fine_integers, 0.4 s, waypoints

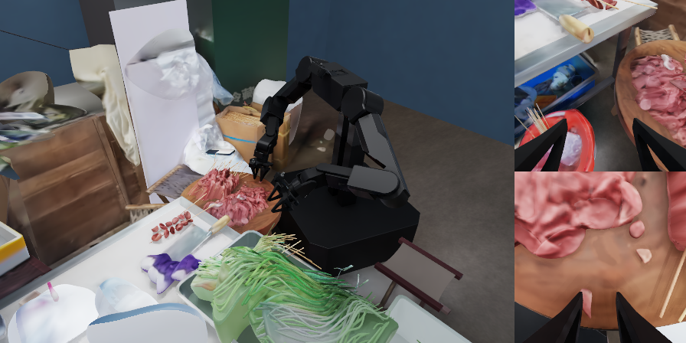R 298 -138 21, 28 19 -94, 60 -80 2, 33. L 391 265 190, 80 -15 -58, -19 -98 -1, 67. Camera 843 1303 1116, -29 -77 -56, -94 35 0
29756,-13804,2112,-28526,-9632,-5011,3321,39128,26505,19013,27102,-2618,14080,6722

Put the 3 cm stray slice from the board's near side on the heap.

28523,-13273,553,-28463,-9670,-4505,3400,39114,26524,18996,27096,-2623,14063,6824
